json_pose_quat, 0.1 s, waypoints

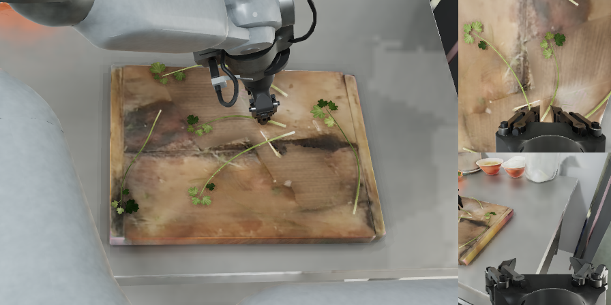R 297 -455 178, 74 30 -60, 38 -92 1, 89. L 498 -24 60, 5 -26 -96, 99 13 2, 19. Camera 0 198 874, 46 -18 -87, -8 -98 16
{"right": {"position": [0.297, -0.455, 0.178], "rotation": [0.082, -0.875, -0.178, -0.442], "gripper": 0.089}, "left": {"position": [0.498, -0.024, 0.060], "rotation": [0.107, 0.655, 0.744, -0.080], "gripper": 0.019}}

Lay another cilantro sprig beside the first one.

{"left": {"position": [0.467, -0.029, 0.047], "rotation": [0.145, 0.546, 0.820, -0.094], "gripper": 0.020}}
